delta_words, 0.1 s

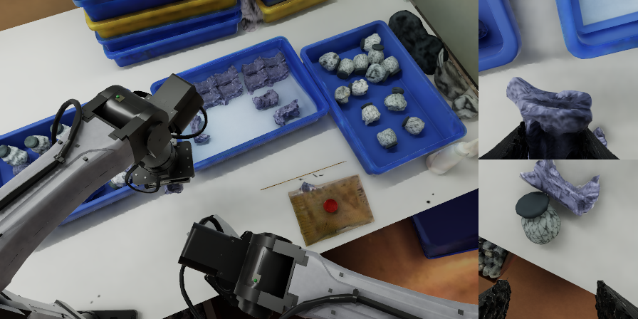R -9 605 9, -17 99 3, 68 10 73, 61. L -130 574 174, 0 100 0, 99 0 16, 33. Camera 702, 0 94 35, 100 0 0

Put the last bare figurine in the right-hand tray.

R left 19 up 12 near 1 tipaway 2 cw 1 tipleft 3 open 1 L right 0 close 6
